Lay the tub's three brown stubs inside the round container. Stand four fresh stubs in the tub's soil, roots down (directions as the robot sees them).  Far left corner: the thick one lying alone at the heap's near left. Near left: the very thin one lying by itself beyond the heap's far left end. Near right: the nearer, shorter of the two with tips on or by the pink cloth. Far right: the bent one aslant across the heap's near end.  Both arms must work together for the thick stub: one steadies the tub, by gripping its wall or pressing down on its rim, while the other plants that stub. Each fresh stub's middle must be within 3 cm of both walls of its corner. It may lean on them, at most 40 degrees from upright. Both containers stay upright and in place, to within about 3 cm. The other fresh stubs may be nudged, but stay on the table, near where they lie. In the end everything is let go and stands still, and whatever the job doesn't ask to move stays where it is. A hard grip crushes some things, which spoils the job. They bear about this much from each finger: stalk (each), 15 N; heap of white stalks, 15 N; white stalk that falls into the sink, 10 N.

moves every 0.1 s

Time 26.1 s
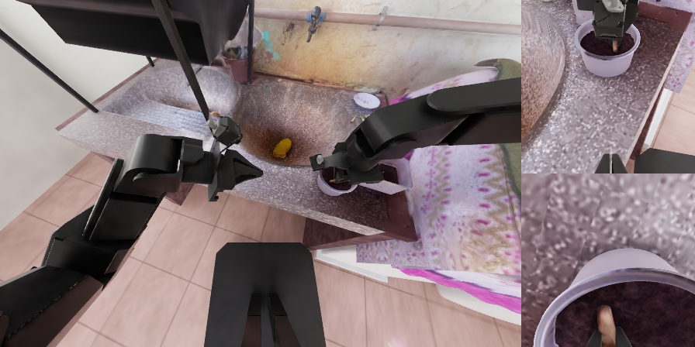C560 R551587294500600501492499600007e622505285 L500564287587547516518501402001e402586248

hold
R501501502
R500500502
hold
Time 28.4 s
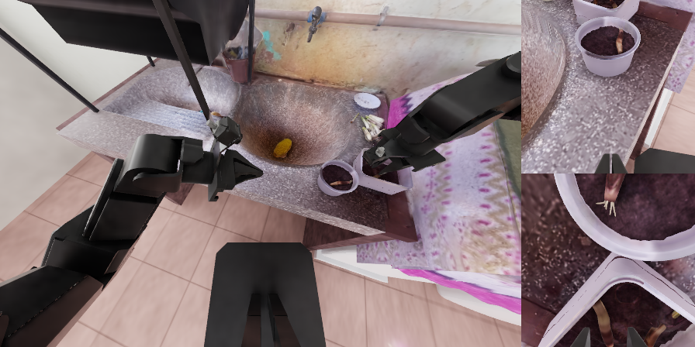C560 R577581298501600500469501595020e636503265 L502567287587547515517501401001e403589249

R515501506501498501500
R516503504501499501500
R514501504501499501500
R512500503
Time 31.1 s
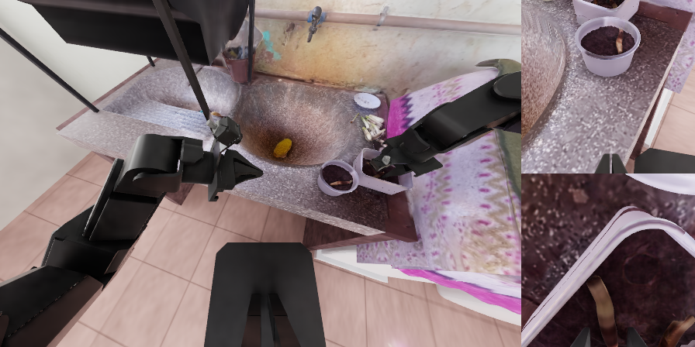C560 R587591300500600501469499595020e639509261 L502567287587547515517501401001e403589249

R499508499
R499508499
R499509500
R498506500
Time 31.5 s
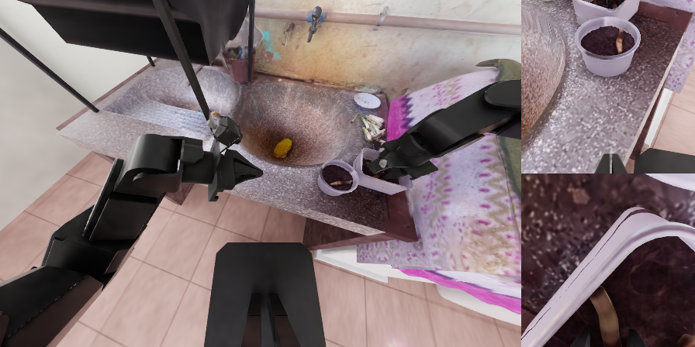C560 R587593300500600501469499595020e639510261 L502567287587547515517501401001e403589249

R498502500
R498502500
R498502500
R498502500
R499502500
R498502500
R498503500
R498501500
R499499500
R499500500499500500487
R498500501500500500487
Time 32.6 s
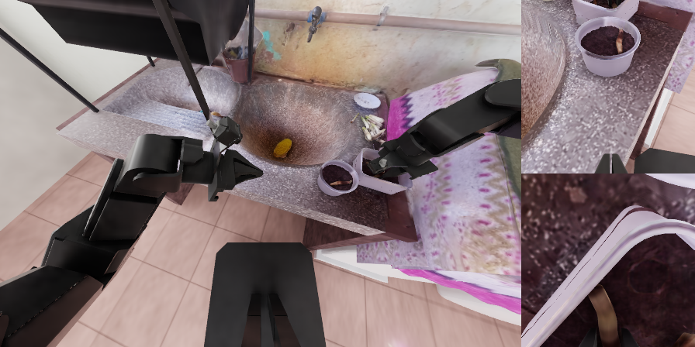C560 R587593300501600501469499595009e639510261 L502567287587547515517501401001e403589249

R497499501
R497500500
R497500500
R497499500
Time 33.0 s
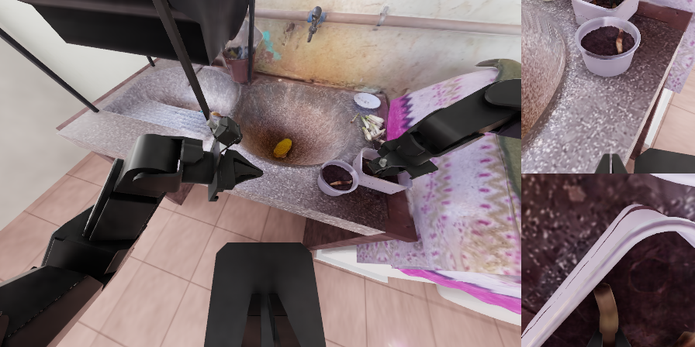C560 R587593300501600501470499595006e639510261 L502567287587547515517501401001e403589249

R498494500
R498489500
R498474501
R499459502
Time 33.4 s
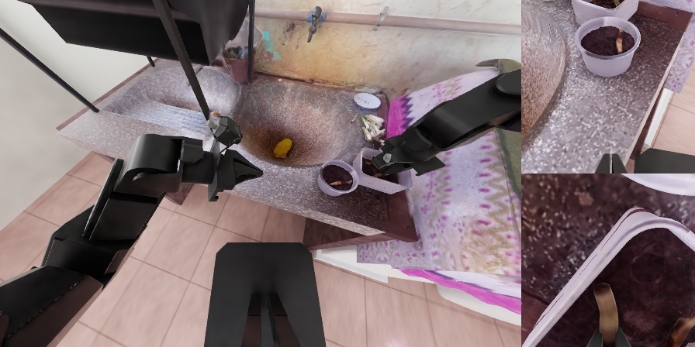C560 R586587300500600499470501595006e639508261 L502567287587547515517501401001e403589249

R500471504
R500490500
R501501494
R500501494
R501501495
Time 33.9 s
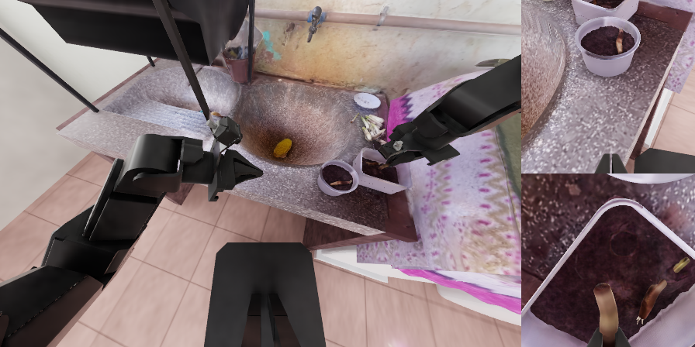C560 R586582302500600502470499595006e639505259 L502567287587547515517501401001e403589249

R501501495
R501500496
R499500497
hold
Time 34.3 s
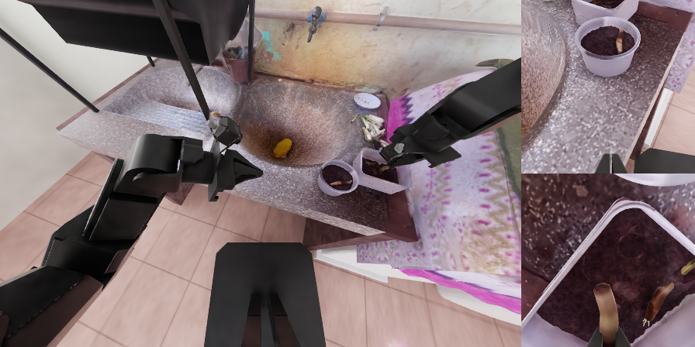C560 R586582301500600501469499595006e639505259 L502567287587547515517501401001e403589249

hold
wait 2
R486496499500504500500
R471493497500508500500
R466492496500505500500
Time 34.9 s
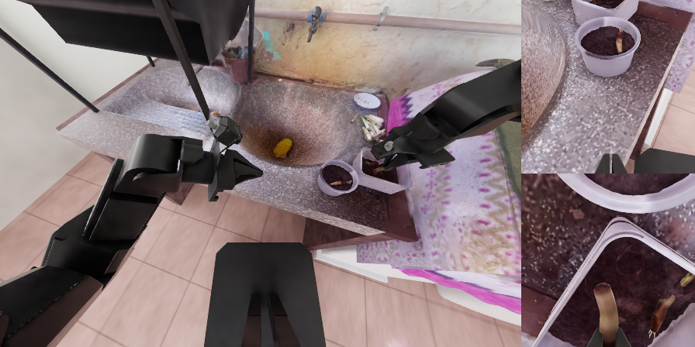C560 R581582299500600500480500598006e638504261 L502567287587547515517501401001e403589249

R461494498501501500500
R461499499501502500500
R459502495499501501500
R464507494499501500500
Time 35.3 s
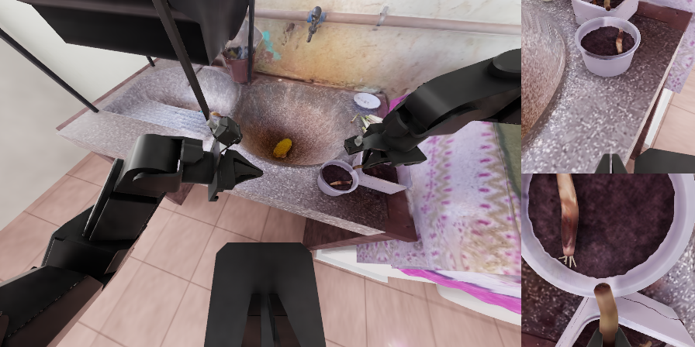C560 R567581300500600503488497599006e633504271 L502567287587547515517501401001e403589249

R471511494499501500500
R476510494498501500500
R480508496
R483506497499500500500
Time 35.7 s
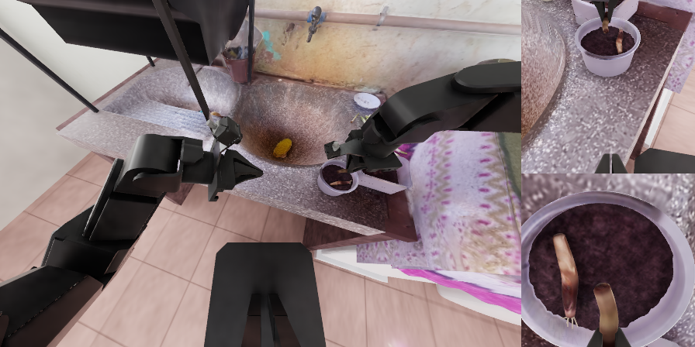C560 R559584299500600502492498600006e628506278 L502567287587547515517501401001e403589249

R487507497
R491508497e491500511
R492508498500499500500e492500510
R494507499
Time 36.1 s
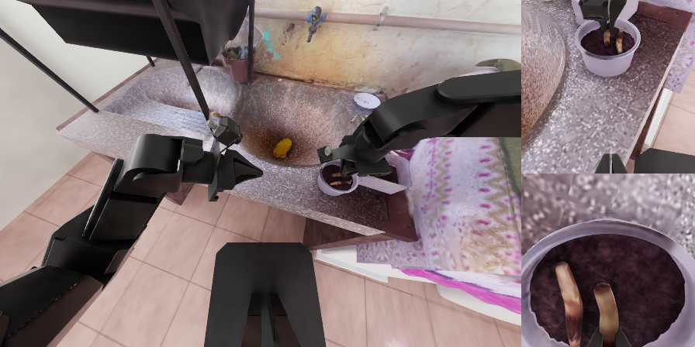C560 R557587298500600501494499600006e626507281 L502567287587547515517501401001e403589249

R492506500500500500500
R492507499
R494506498
R496503500
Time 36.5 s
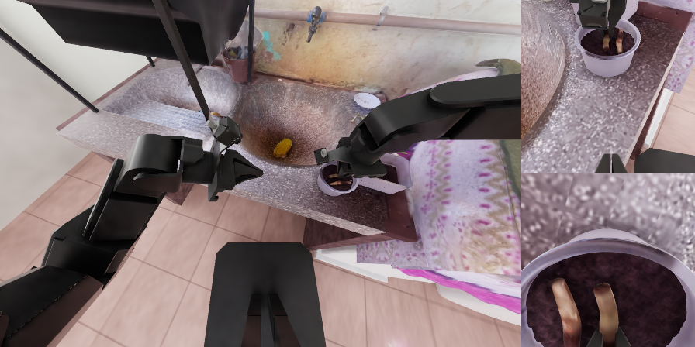C560 R556589298500600501494499600006e625508282 L502567287587547515517501401001e403589249

R496501501
R496501501
R496501500
R497501501
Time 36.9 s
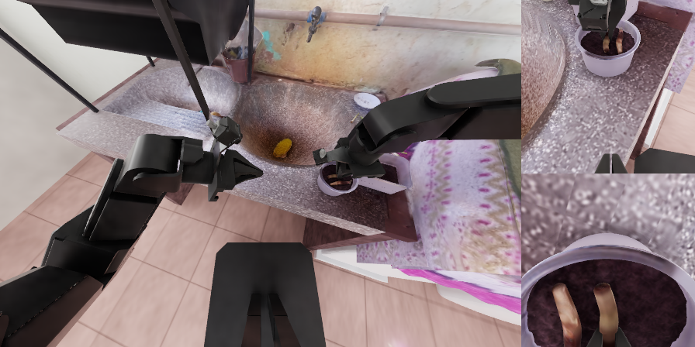C560 R555589298500600501494499600006e625508283 L502567287587547515517501401001e403589249

hold
hold
hold
hold
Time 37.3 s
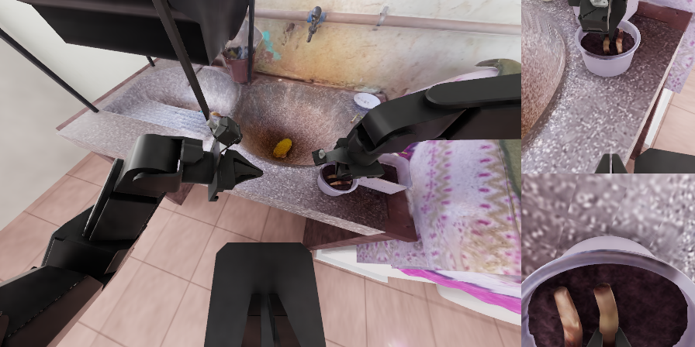C560 R555589298500600501493499600006e624508283 L502567287587547515517501401001e403589249

R500500500500500500515
R500500500500500500515
R500500500500500500509
hold
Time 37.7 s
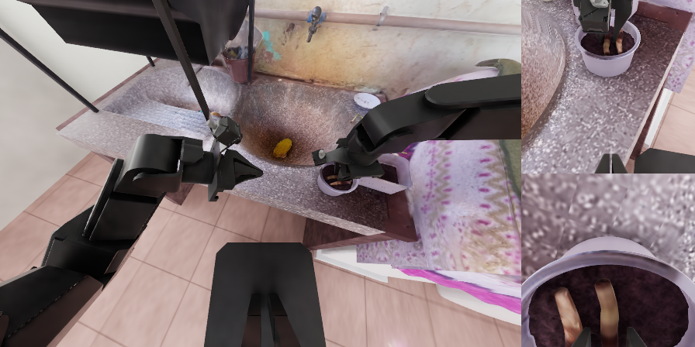C560 R555590298500600501493499600019e625507282 L502567287587547515517501401001e403589249

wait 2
R509485505501503500500
R519471510501506500500
R530471518504511501500
R536479526506515501500
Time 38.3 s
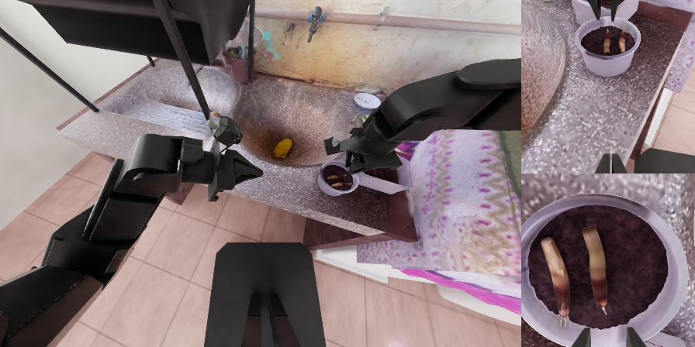C560 R562583300500600501500499600019e629504276 L502567287587547515517501401001e403589249

R531490519503513500500
R529493518503512500500
R528494517503510500500
R528495516503511500500
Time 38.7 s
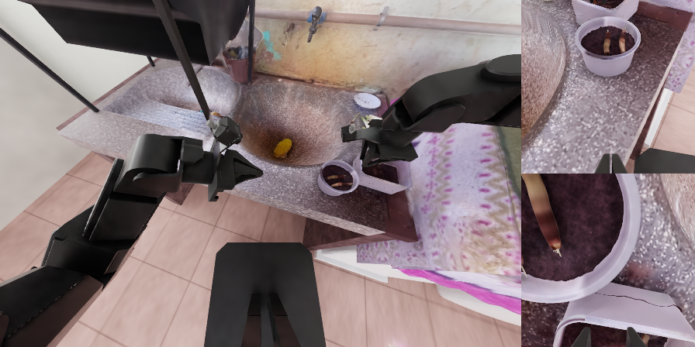C560 R571582305501600503513497599019e634504269 L502567287587547515517501401001e403589249

R523495515503510500500
R515495510503506500500
R514497509503506500500
R514498508502507500500
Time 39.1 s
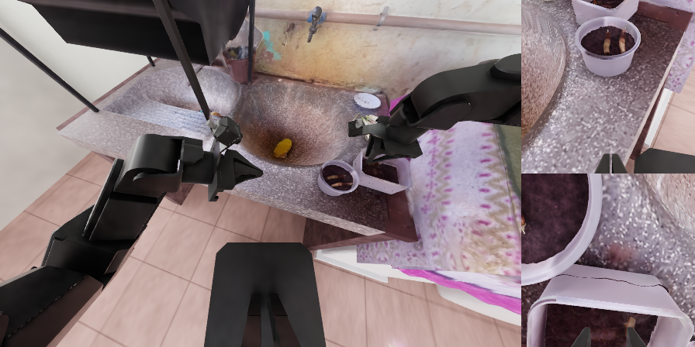C560 R575582307501600505519495598019e635504267 L502567287587547515517501401001e403589249

R515499509502508500500
R514500508502507500500
R514501506502506499500
R513501505501506499500
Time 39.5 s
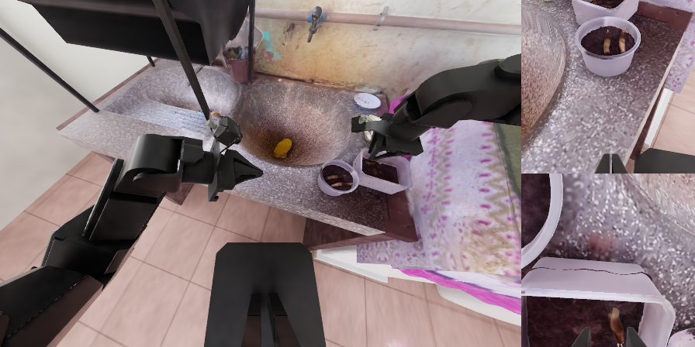C560 R578582310502600507525493597019e636504265 L502567287587547515517501401001e403589249

R513501504501506500500
R512501503501506500500
R511501501500505500500
R508501500
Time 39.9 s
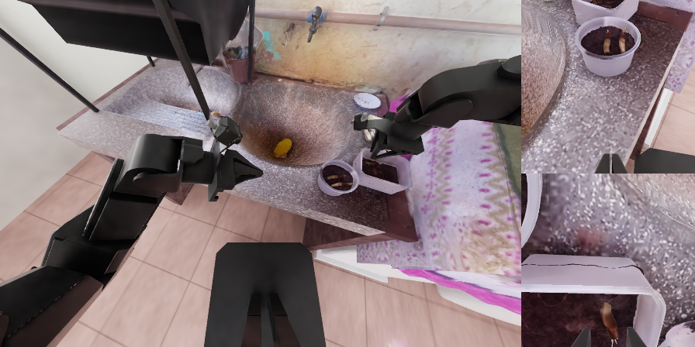C560 R579582311502600508528492596019e637504264 L502567287587547515517501401001e403589249

R507501500
R507501500
R507501500
R505501500
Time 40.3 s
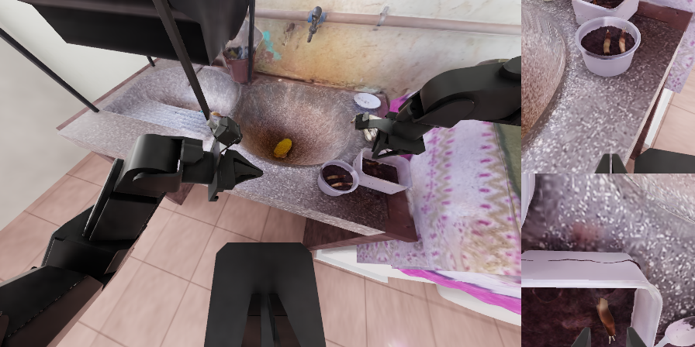C560 R581583311502600508530492595019e637504264 L502567287587547515517501401001e403589249

R503500499
hold
hold
hold
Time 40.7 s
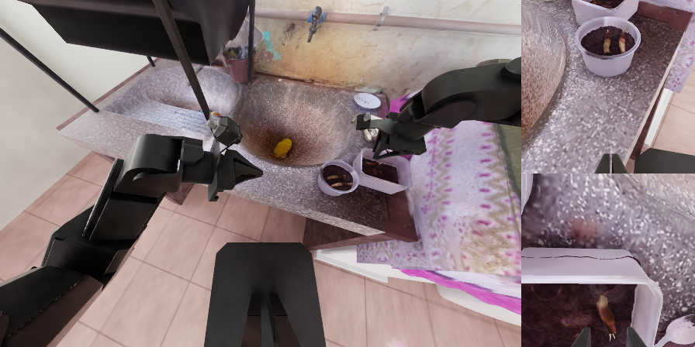C560 R581583311502600508531492595019e637505263 L502567287587547515517501401001e403589249

hold
R505507499
R509514497
R513516496
R511513497
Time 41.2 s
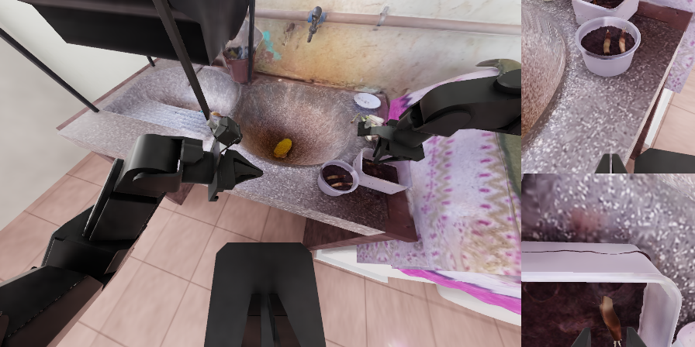C560 R584588310502600507531492595019e638506262 L502567287587547515517501401001e403589249

R507507500
R503506500
R501507500
R501507501
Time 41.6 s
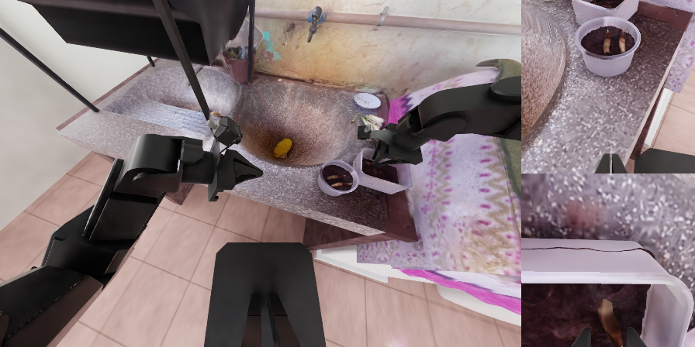C560 R586590310502600507531493595019e638507262 L502567287587547515517501401001e403589249

R501507501
R500507502e500508502
R499508502e500508503
R498504503
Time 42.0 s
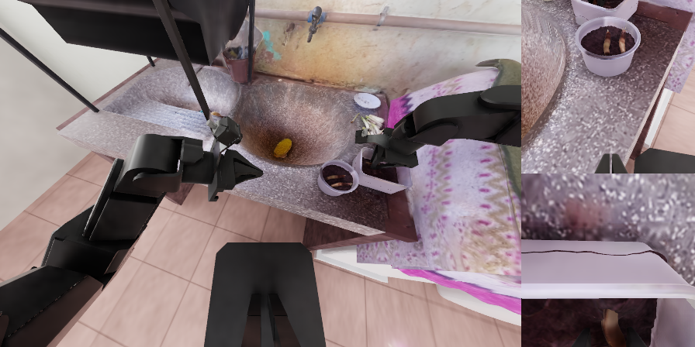C560 R586593309502600507531493595020e638509262 L502567287587547515517501401001e403589249

R499500503
R499500502
R499500502
R499500502
R499500502
R499501502
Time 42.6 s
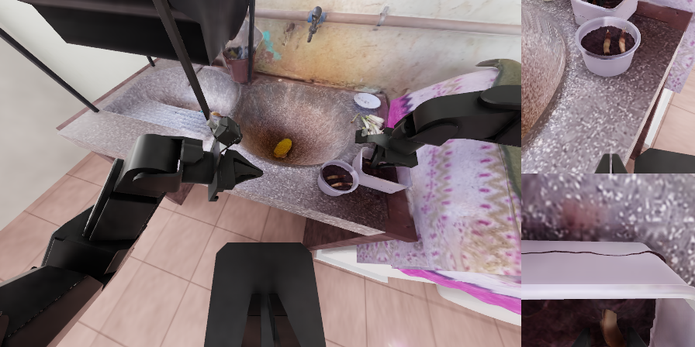C560 R586593310502600507531493595020e638509262 L502567287587547515517501401001e403589249

hold
R500500501
hold
R500499501500499500488
R500499501500499500488
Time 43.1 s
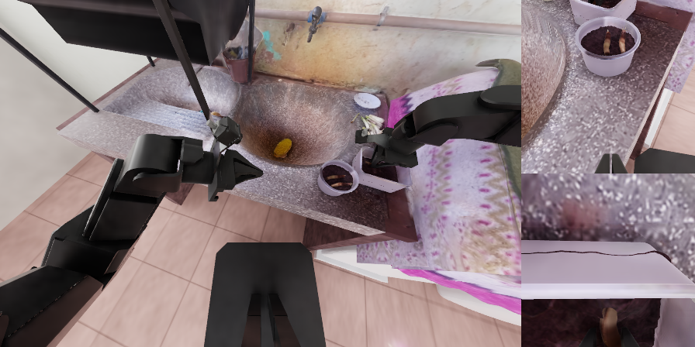C560 R586593310502600507531492595010e638509262 L502567287587547515517501401001e403589249

R500499501500500500495
hold
hold
hold
R499494501
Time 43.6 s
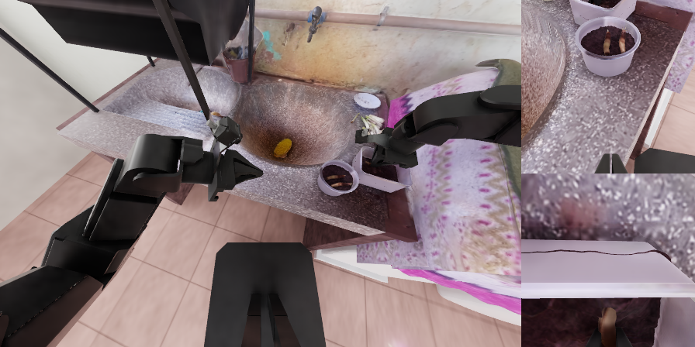C560 R586593310502600507531493595007e638509262 L502567287587547515517501401001e403589249

R499489500
R498473499
R497457500
R497465504505499501500
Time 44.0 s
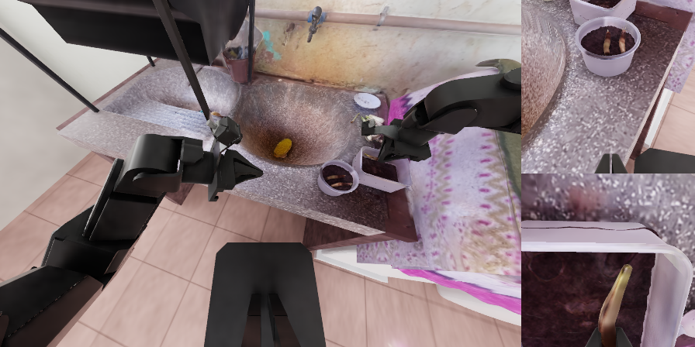C560 R587585310503600506532494595007e639507260 L502567287587547515517501401001e403589249

R496484500504499501500
R496496495
R496497495
R497497495
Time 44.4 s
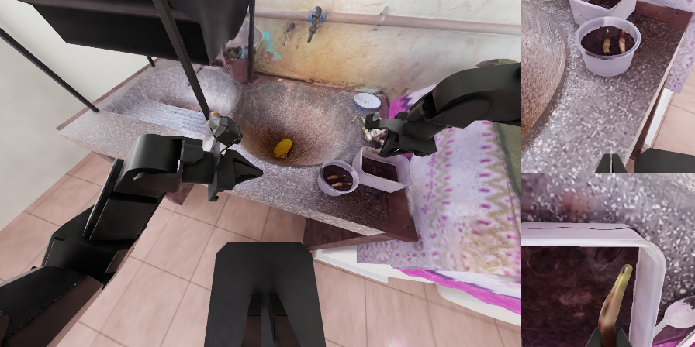C560 R586582311503600508531492595007e639506259 L502567287587547515517501401001e403589249

R497497495
R498498496
R499499498
hold
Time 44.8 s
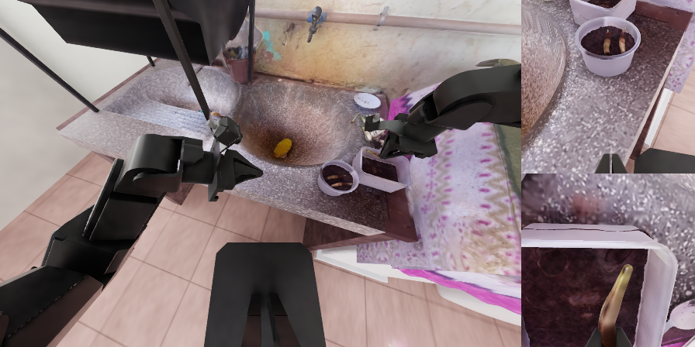C560 R585582309502600508531492595007e639506259 L502567287587547515517501401001e403589249

hold
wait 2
R487495496499493501500
R473491492497487501500
R471491494498488501500
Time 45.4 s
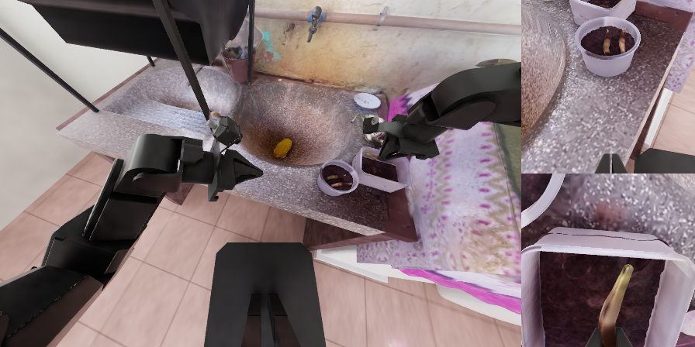C560 R581581307501600505523495597007e639505260 L502567287587547515517501401001e403589249

R465496496500488500500
R463499492499489500500
R458502489498488501500
R471502492498491501500
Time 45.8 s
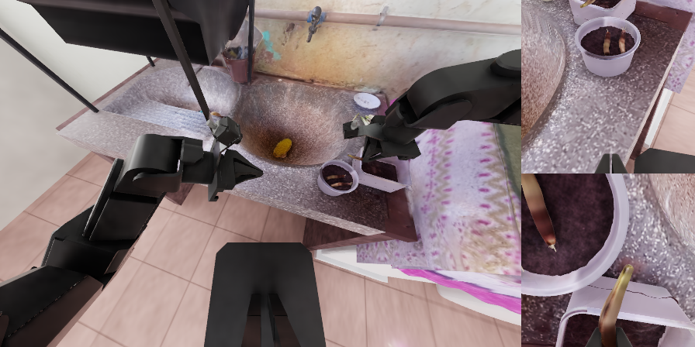C560 R569580305501600505511495599007e634504269 L502567287587547515517501401001e403589249

R476507491497492500500e485496523
R476511492497493500500e483498524
R474511491498490499500
R478507494499492500500
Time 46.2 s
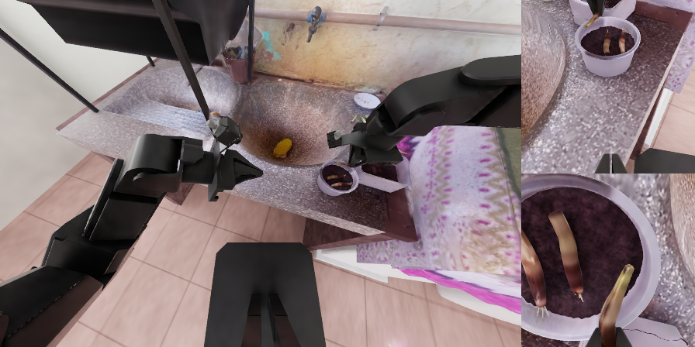C560 R561583302501600503503497600007e629504277 L502567287587547515517501401001e403589249

R483507494498494500500
R486510495498495500500
R489510496499496500500
R492510496499496500500
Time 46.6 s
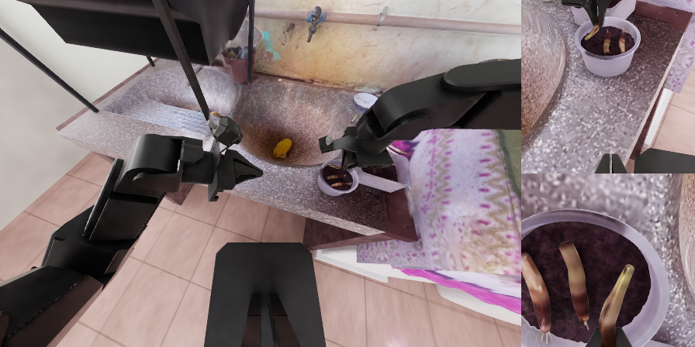C560 R558585302500600503499497600007e626505280 L502567287587547515517501401001e403589249

R492510496498496500500
R492510496498496500500
R492511498498496500500
R494509498
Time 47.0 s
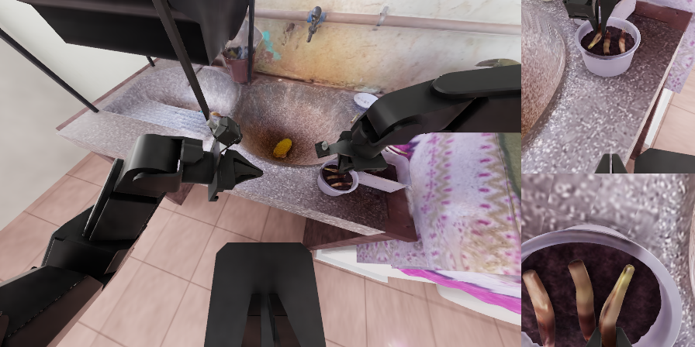C560 R556587301500600502495498600007e625506282 L502567287587547515517501401001e403589249

R496507499
R497505500
R497504501
R497504501
R497504501
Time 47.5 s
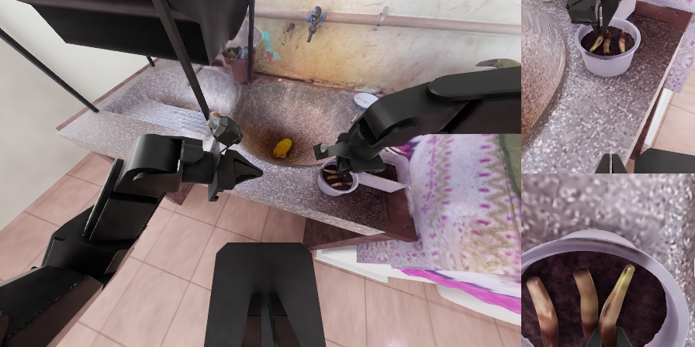C560 R555588300500600501494499600007e624507283 L502567287587547515517501401001e403589249

R498503501
R500502502
R500501502
hold
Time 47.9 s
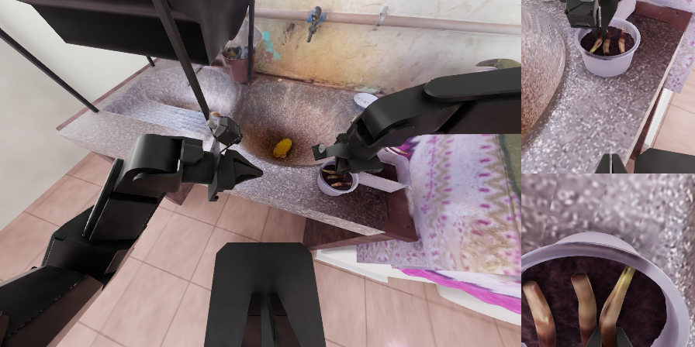C560 R555589300500600501494499600007e624507283 L502567287587547515517501401001e403589249

hold
hold
hold
R500500500500500500514
R500500500500500500514
